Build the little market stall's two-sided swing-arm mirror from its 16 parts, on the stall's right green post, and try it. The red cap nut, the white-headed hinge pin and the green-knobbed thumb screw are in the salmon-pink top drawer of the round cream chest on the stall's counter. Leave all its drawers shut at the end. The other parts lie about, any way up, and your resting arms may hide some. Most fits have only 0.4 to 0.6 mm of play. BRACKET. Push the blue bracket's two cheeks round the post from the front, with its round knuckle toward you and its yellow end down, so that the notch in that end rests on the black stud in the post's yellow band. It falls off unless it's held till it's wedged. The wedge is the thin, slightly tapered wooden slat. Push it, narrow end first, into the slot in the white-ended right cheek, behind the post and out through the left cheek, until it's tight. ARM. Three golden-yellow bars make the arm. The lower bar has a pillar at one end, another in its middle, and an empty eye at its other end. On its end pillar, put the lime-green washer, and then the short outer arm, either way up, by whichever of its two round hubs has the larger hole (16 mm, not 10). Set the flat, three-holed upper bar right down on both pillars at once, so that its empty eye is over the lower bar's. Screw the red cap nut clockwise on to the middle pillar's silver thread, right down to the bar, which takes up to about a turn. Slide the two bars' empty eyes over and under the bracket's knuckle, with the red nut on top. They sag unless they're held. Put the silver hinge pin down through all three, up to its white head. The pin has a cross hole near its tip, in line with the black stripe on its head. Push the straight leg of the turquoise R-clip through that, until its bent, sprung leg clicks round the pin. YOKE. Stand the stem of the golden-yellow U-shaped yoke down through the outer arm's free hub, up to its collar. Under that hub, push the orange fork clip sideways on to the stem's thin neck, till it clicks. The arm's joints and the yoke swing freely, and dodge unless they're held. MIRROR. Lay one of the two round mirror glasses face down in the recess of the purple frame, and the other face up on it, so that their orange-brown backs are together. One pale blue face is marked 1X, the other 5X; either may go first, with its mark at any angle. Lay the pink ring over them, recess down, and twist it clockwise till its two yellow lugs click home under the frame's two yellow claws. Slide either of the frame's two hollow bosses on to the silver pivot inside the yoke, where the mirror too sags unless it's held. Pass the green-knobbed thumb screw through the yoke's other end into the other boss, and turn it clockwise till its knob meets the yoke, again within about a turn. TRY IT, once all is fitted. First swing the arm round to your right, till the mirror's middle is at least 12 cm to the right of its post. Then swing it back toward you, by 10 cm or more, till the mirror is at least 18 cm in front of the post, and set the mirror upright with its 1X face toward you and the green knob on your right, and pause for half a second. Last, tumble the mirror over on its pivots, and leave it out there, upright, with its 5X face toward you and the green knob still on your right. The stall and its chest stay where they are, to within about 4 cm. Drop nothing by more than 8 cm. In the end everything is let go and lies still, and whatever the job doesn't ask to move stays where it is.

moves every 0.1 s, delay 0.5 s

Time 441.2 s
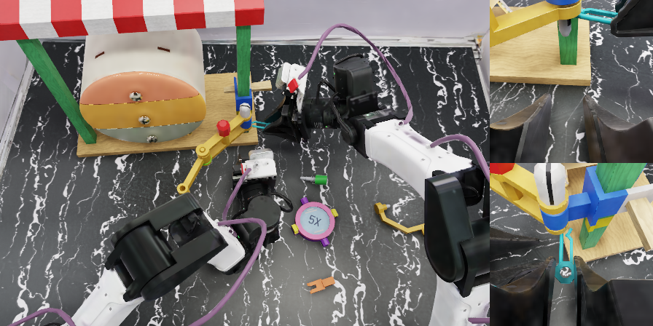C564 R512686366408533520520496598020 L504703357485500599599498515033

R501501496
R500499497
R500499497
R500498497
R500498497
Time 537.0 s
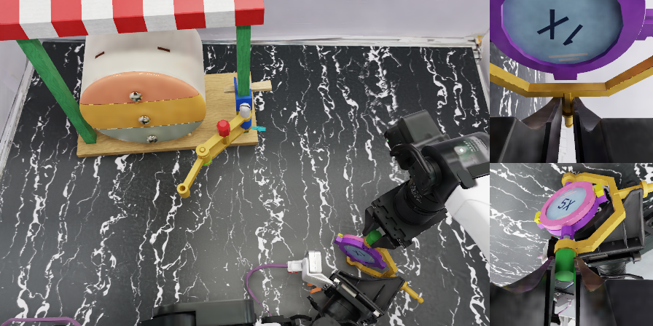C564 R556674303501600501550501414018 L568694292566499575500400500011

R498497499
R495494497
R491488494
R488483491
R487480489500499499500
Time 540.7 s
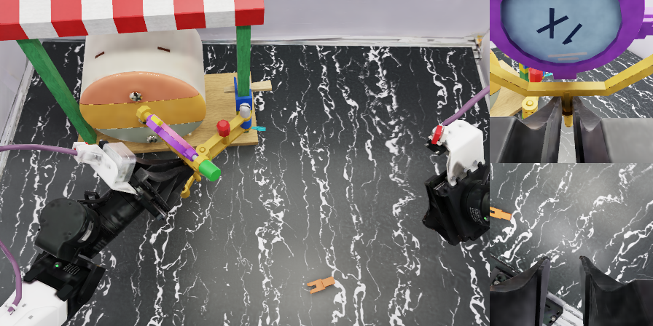C564 R575657309468581549582499557031 L476653328571490570568486428011

L502505495503503502491
L501505496502502501491
L501506496
L502505496
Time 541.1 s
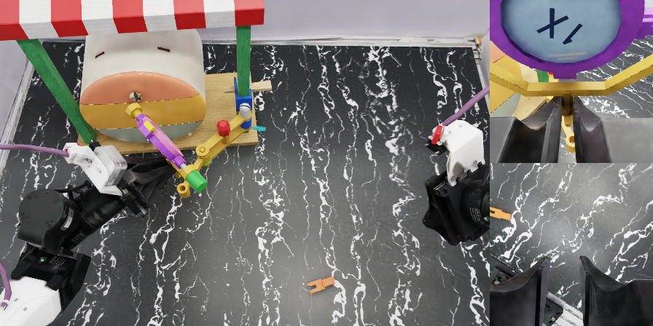C564 R575657309468581549582499557031 L473656328576493564564497424011

L501504498
hold
hold
hold
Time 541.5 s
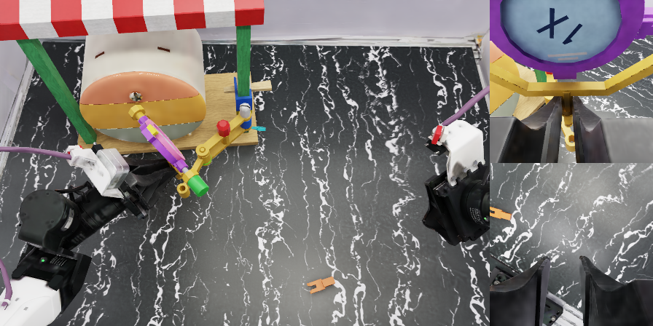C564 R575657309468581549582499557031 L474656327577492563563499422011

L500502500
hold
hold
hold
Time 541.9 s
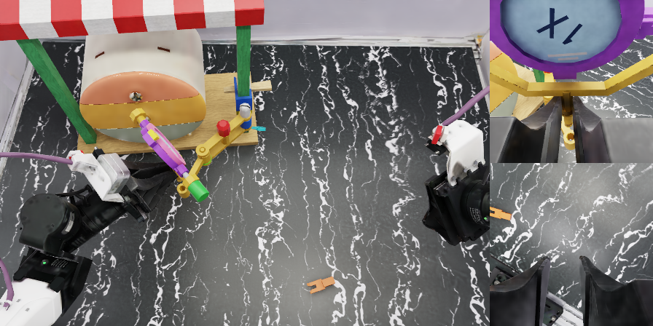C564 R575657309468581549582499557031 L474657327578492562562501422011

hold
R488514494499484502505
R476529488497468505505
R465541482497455509500
R458543480498447513500
R454543479503446519500
R449543478507446525500
R446544477512449531500
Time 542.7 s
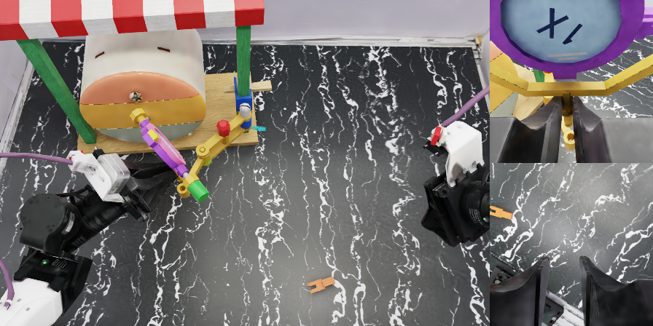C564 R573661308464582544578501562035 L474657327578492562562501422011

R444543479516453537500
R442543482521459543500
R440543484525464548500
R454524494523476538500
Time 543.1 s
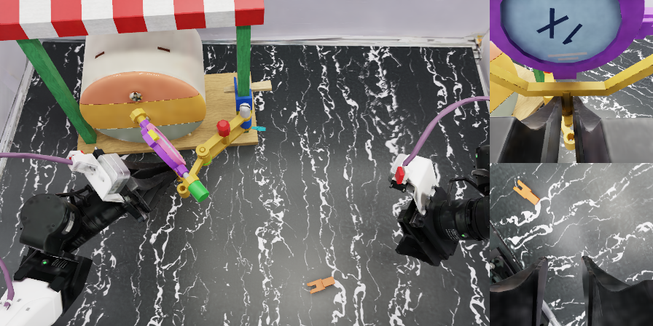C564 R563678301439577516543516589036 L474657327578492562562501422011

R469505505521487527500
R482489515520495517500
R488486512514498511500
R491488506508498508500
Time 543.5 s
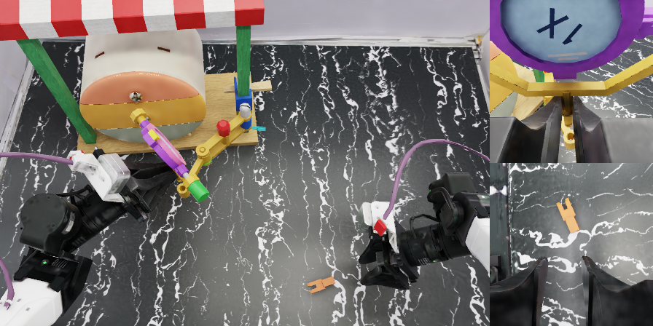C564 R549696292415552488499520598036 L474657327578492562562500422011

R493490504506498506500
R494491502504499505500
R496493501502499503500
R498495500
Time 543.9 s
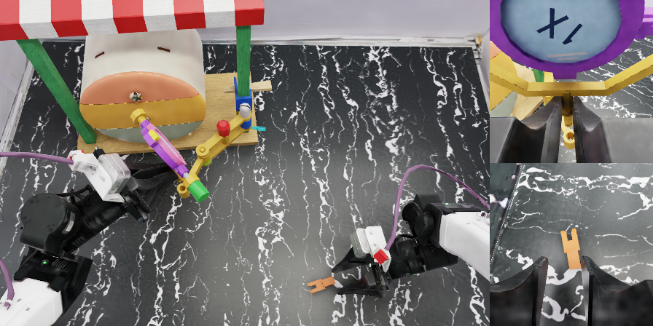C564 R543700292409538486486504599036 L474657327578492562562500422011

R499498500
hold
hold
hold
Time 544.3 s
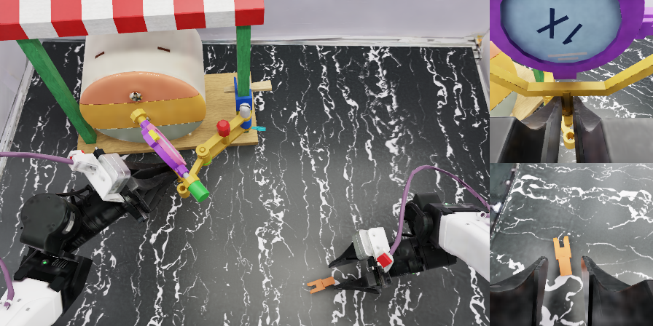C564 R542698293407534487485498599036 L474657327578492562562500422011

hold
hold
hold
R500511499498501499500
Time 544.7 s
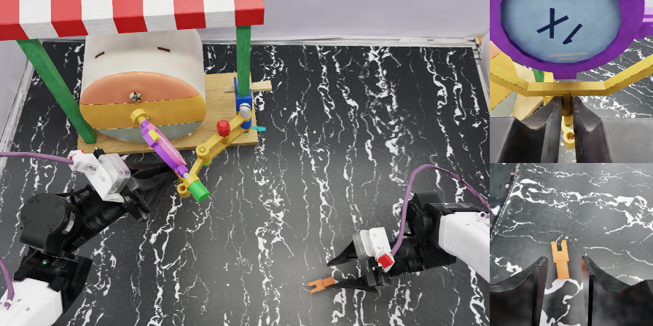C564 R541698293407533487485496599036 L474657327578492562562500422011

R499519498497501499500
R499521498
R500522497497501499500
R500519498
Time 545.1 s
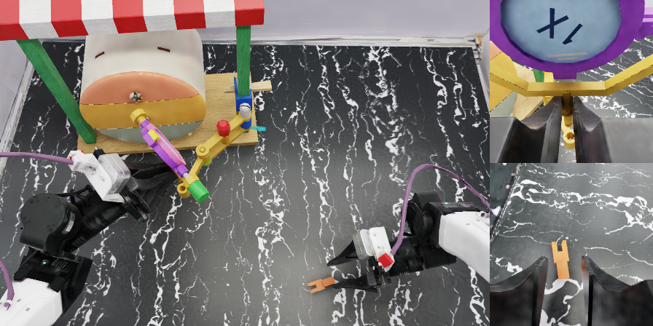C564 R541698293407533486485497599036 L474657327578492562562500422011

R500518498
R500519497
R500519496
R500518497498501499500
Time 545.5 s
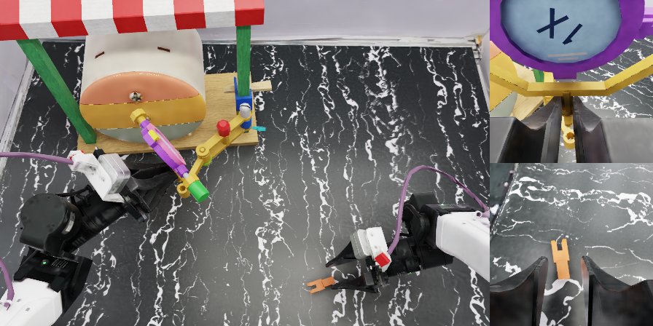C564 R541701293407534486485499599036 L474657327578492562562500422011

R500516497
R500516497
R501517496
R501516496
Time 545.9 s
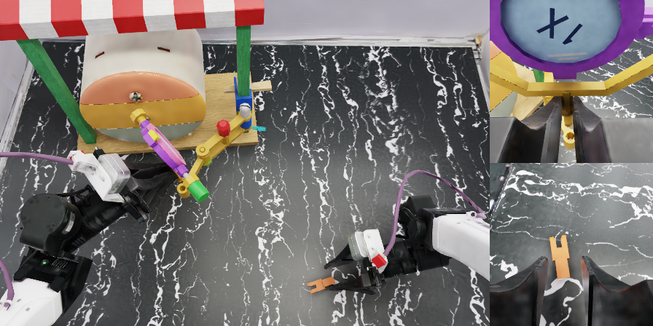C564 R541704293407534486485499599036 L474657327578492562562500422011

R501513496
R501510497
R501508496
R501508495
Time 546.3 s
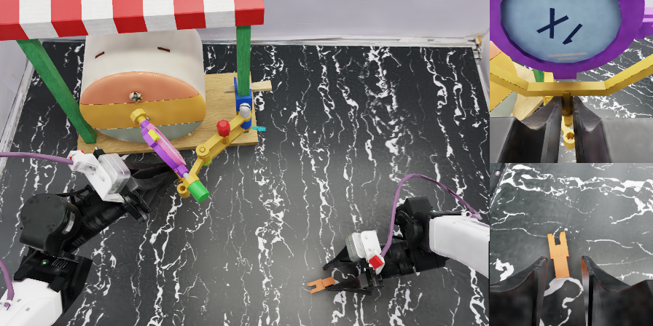C564 R541707294407534487486500599036 L474657327578492562562500422011

R501508495
R501507495
R501506495
R501504498
